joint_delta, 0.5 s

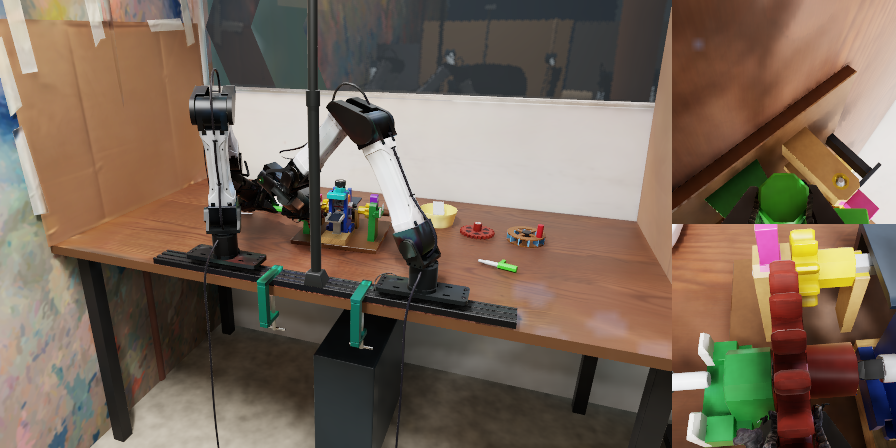R joints 72 118 71 -16 52 58, 260 127 85, 83 3 -55, 2 -100 -2, 11. L joints 25 79 27 -10 44 -68, 284 256 78, 60 -48 -64, 74 5 67, 17. Camera -982 -405 575, 88 32 -36, 34 -94 0

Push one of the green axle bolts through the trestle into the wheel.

R493484482501494493489 L500500500500500500483
